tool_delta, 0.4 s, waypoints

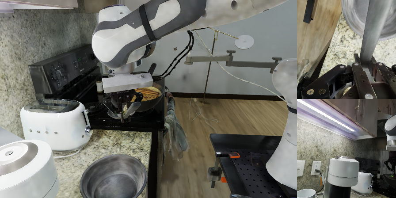R -80 322 552, 4 100 4, -96 5 -27, 19. Camera 491, 0 41 91, 100 0 0

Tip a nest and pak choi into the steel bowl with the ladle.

R568521528497500490481
